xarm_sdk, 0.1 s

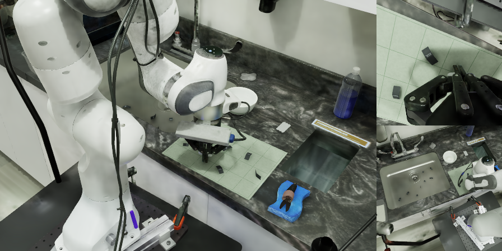R 293 -102 16, 0 0 -100, -32 95 0, 6. Camera -439 -544 830, 64 44 -63, 57 -82 1
arm.set_servo_cartesian([292.7, -102.2, 16.4, -179.9, 0.0, -161.2])
arm.set_gripper_position(54)

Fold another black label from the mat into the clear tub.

arm.set_servo_cartesian([292.9, -101.6, 24.9, -179.9, 0.0, -161.2])
arm.set_gripper_position(0)
